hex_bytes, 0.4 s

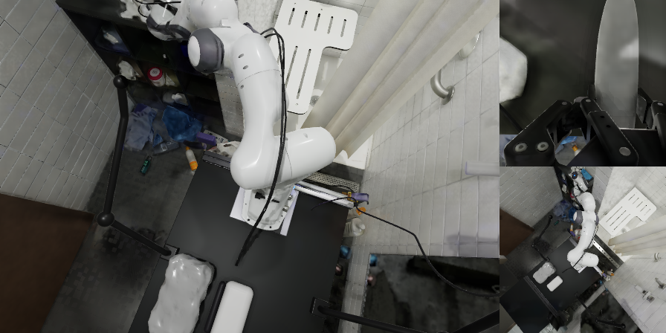R -301 904 977, 15 87 47, 95 0 -31, 41. Camera 1390, 0 95 30, 100 0 0

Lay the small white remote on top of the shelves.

7E07FB8337FB8057F525E
